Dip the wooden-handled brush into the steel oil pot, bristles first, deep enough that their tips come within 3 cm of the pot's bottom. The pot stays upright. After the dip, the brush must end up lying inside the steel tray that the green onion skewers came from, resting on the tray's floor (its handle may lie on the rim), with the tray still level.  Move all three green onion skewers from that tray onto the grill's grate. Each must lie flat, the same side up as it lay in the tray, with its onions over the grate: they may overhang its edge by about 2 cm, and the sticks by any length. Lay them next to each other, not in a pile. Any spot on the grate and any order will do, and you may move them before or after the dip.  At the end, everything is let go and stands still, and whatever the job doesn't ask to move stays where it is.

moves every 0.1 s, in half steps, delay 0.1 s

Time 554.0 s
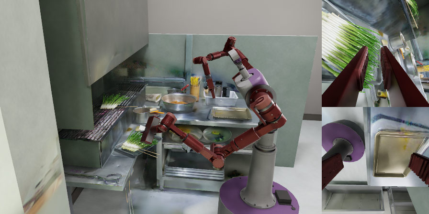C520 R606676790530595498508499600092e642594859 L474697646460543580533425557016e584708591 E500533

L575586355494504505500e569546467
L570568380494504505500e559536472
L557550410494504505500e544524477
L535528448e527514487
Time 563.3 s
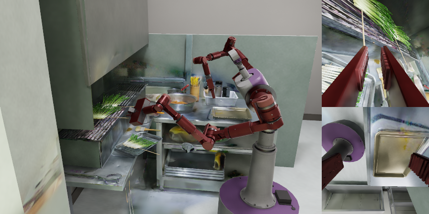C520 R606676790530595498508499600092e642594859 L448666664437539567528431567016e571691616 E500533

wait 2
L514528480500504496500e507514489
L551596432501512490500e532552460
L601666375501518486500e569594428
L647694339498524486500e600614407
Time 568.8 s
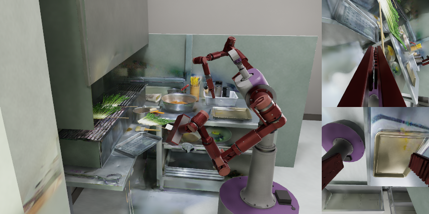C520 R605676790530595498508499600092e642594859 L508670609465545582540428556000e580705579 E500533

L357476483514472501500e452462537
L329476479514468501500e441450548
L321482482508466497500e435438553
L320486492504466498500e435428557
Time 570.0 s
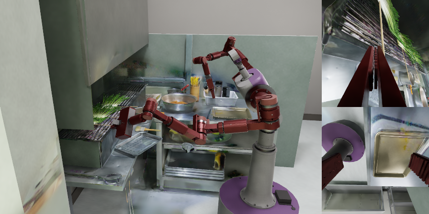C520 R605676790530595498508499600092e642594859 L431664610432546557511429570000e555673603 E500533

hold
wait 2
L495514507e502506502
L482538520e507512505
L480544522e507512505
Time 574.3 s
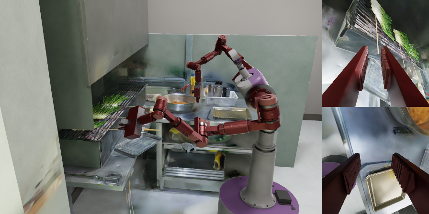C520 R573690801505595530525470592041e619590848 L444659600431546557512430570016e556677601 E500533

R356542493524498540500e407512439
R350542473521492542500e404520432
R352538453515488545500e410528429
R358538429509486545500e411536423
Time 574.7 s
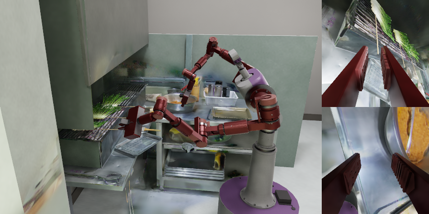C520 R541699799475585546534464587041e600593835 L444659600431546557512430570016e556677601 E500533

R365538406505482544500e415544420
R380536388500478540500e425550419
R394536370494476539500e433554419
R413532360490476535500e443554421
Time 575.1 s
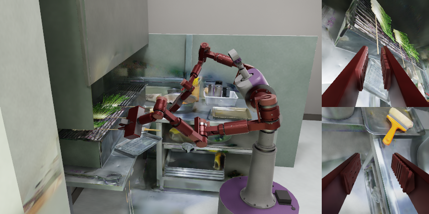C520 R513706778443571542534474590041e583602818 L444659600431546557512430570016e556677601 E500533

R430530354487476530500e452554425
R447526355485476526500e460550430
R464522365484478522500e469546437
R475518380486480518500e476540446
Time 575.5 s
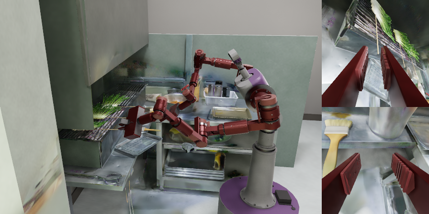C520 R498712749423559524522490597041e573612804 L444659600431546557512430570016e556677601 E500533

R486512401487484513500e483534456
R494508428491488509500e489524469
R498504458495494507500e494514481
R499502486e497506492
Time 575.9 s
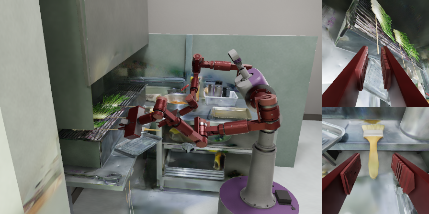C520 R495714730416553511512500599041e569619795 L444659600431546557512430570016e556677601 E500533

hold
hold
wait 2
R480520504500500504500e497518494
R447560512501498512500e492558485
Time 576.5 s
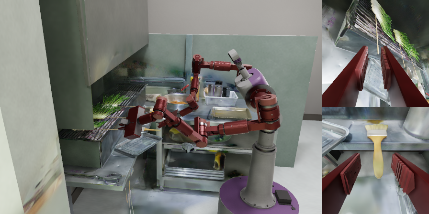C520 R493716730415551510512501599041e569622794 L444659600431546557512430570016e556677601 E500533

R445572512503498512500e492568483
R477540506e497536490
R496508498
hold
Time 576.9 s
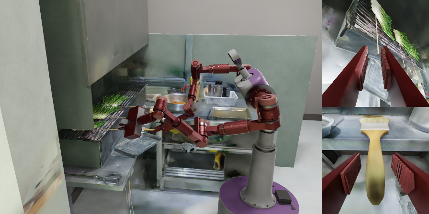C520 R486725731412547510512500599041e568630792 L444659600431546557512430570016e556677601 E500533

hold
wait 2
R500500500500500500460
R500500500500500500460
R500500500500500500479
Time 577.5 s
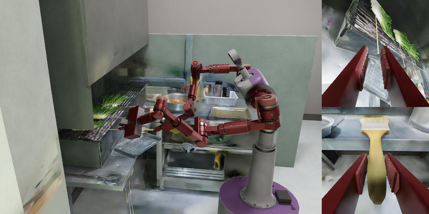C520 R486725731412547510511500599022e568630792 L444659600431546557512430570016e556677601 E500533

R500500500500500500479
R500498500500500500479
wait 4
R500492500500502498490e500498504
R504470500501508494490e503494508
R510440499503514488490e503488514
R519418494504516479490e506482519
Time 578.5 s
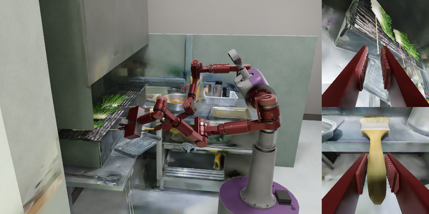C520 R487721731415551514515498599022e568629793 L444659600431546557512430570016e556677601 E500533

R529408489503514474490e506480519
R537402484501508472490e506478521
R540402480499500472490e506478521
R536418482499496476490e506482517
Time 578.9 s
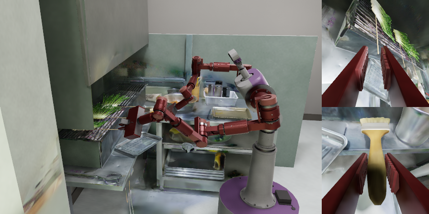C520 R494701728428566521521492597022e569625797 L444659600431546557512430570016e556677601 E500533

R523448488499498486490e503488508
R508478497e502494504
R502494500
hold
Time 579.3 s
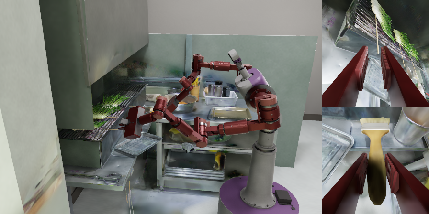C520 R498692726433572520519490598022e570623799 L444659600431546557512430570016e556677601 E500533

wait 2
R492496505e500500502
R476482519502504496490e500498500
R460464536503510492490e500496498
R447450552503516488490e500496498
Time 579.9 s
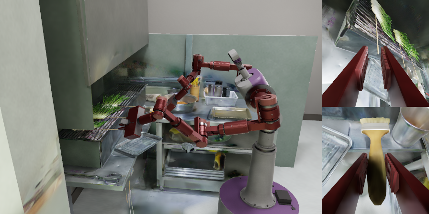C520 R495690728436573522520489597022e570622799 L444659600431546557512430570016e556677601 E500533

R439440569502518484490e500494496
R444438580500518478490e500492498
R455440585495516472490e500490500
R468448582489512467490e500488500
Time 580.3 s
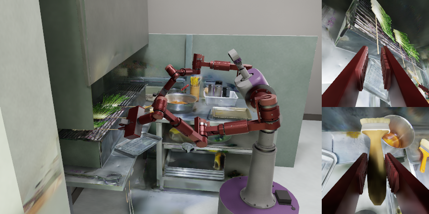C520 R483676746453583530530483594022e570621798 L444659600431546557512430570016e556677601 E500533

R480454582482510466490e502488500
R493464571478504466490e502488500
R504472558477500468490e500488498
R511478545475500470490e500490498
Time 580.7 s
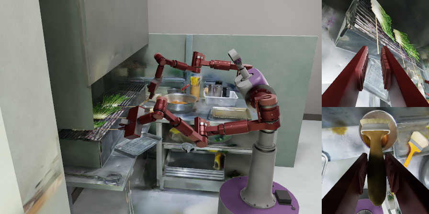C520 R480669760474595520529488595022e570619799 L444659600431546557512430570016e556677601 E500533

R513482533477498476490e500490496
R512488519482496484490e500492500
R507492511487498491490e500496500
R502496504e500498502
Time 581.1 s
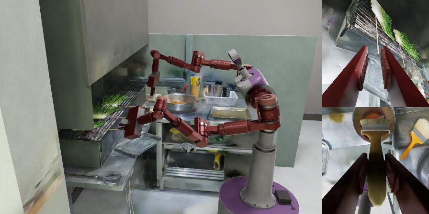C520 R483666767489599505526498596022e570617798 L444659600431546557512430570016e556677601 E500533

hold
hold
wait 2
R482552502e495526490
R457656509498498496490e485574475
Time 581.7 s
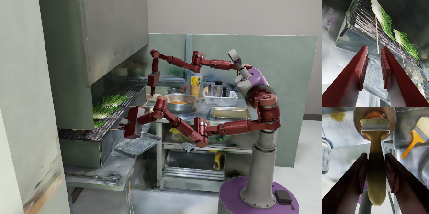C520 R482667767490599503526500597022e570619798 L444659600431545557512430570016e556677601 E500533

R463684512497498494490e487586473
R488598503e495546486
R498520498
hold
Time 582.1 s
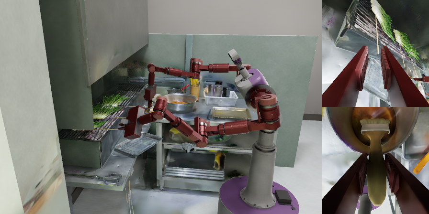C520 R477693769493600502526500597022e568630795 L444659600431546557512430570016e556677601 E500533

hold
hold
R510438495e503472508
R539332488500502504490e513422527
R549314489e518412536
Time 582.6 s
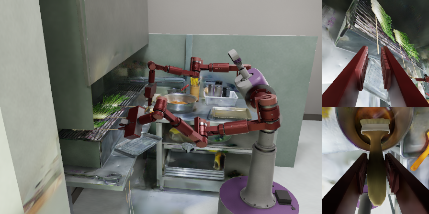C520 R479682767492600502526500597022e569626796 L444659600431546557512430570016e556677601 E500533

R528406499e512452519
R506480503
hold
hold
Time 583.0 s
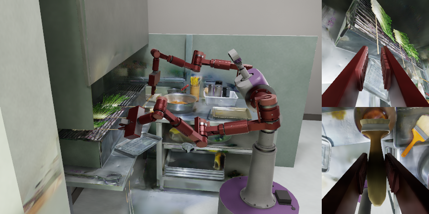C520 R484664767491600502526500597022e571617799 L444659600431545557512430570016e556677601 E500533

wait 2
R488508465505494508490e496504484
R466530371517478526490e487514449
R462554257523458546490e478526408
R492564187518444550490e480532390
